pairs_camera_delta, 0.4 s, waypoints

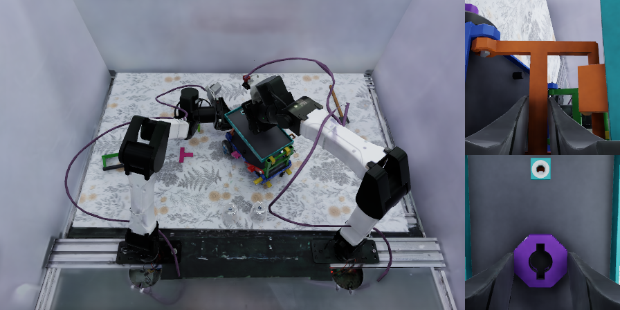R 75 -103 920, -37 -15 92, 84 -47 26, 42. L 27 -115 1013, 97 -9 21, 18 -25 -95, 14. Camera 937, -1 -50 -86

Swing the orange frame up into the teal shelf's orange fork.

R: position x=+0 y=+0 z=+1 rotation rx=-0.2 ry=-0.2 rz=-0.4 grip=-42 | L: position x=-5 y=-6 z=+4 rotation rx=-7.5 ry=+4.5 rz=-2.4 grip=-14
